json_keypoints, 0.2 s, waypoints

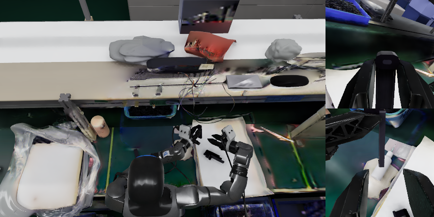R 267 -292 200, 57 67 -47, 61 -73 -30, 32. L 318 -232 205, 74 -67 -9, -56 -68 47, 20. Camera -96 -29 1101, 51 -3 -86, -4 -100 1
{"right": {"points": [198.8, -372.2, 256.4, 251.4, -272.5, 207.7, 283.3, -310.9, 191.7]}, "left": {"points": [229.5, -151.5, 215.5, 307.0, -245.3, 213.9, 329.2, -218.2, 195.3]}}

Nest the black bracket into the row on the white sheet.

{"right": {"points": [203.5, -359.3, 239.3, 255.6, -259.5, 190.2, 287.9, -298.1, 174.3]}, "left": {"points": [229.2, -151.8, 215.6, 312.2, -238.8, 209.4, 323.4, -225.2, 200.0]}}
